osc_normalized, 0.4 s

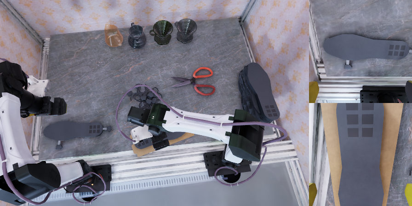R 136 -6 91, -2 5 -100, 97 24 -1, 92. L 239 381 223, 7 3 -100, -3 -100 -4, 92. Camera -4 3 878, 33 -2 -94, -11 -99 -2

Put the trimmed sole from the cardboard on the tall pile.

[0.000, 0.011, -0.009, 0.008, -0.007, -0.001, -1.00, 0.001, -0.003, -0.009, -0.004, 0.007, -0.001, -0.99]
